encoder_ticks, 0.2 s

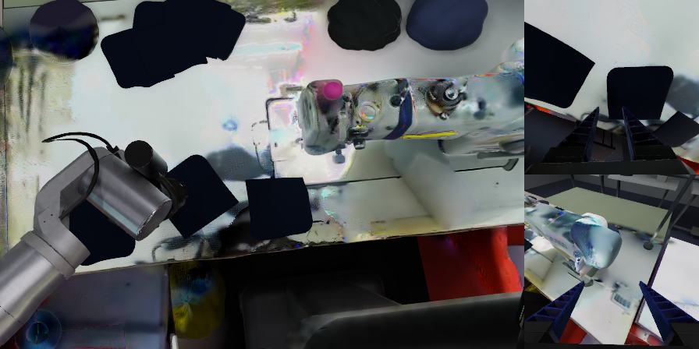R joints 63 -77 -37 -92 17 -50 -12, 260 -517 221, 73 39 -56, 50 -87 4, 103. L joints -16 81 -38 -120 66 69 15, 229 334 38, 0 0 -100, 51 -86 0, 46. Camera 169 186 841, 14 -6 -99, -11 -99 4
2765,1171,1632,1007,2244,1479,1911,103,1869,2965,1620,681,2797,2831,2223,46

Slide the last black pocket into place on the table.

2765,1171,1632,1007,2244,1479,1911,103,1866,2949,1612,700,2787,2829,2243,39
